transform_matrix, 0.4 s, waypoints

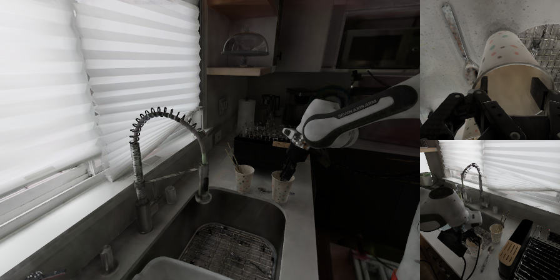R 372 -240 115, 30 1 -95, -5 100 0, 51. Camera 329 527 558, 40 -84 -36, -90 -43 0
matrix: -0.953 -0.051 0.298 0.372 -0.049 0.999 0.013 -0.240 -0.298 -0.002 -0.955 0.115; gripper: 0.051

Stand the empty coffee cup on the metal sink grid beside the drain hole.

matrix: -0.958 -0.042 0.285 0.368 -0.042 0.999 0.006 -0.239 -0.285 -0.006 -0.958 0.134
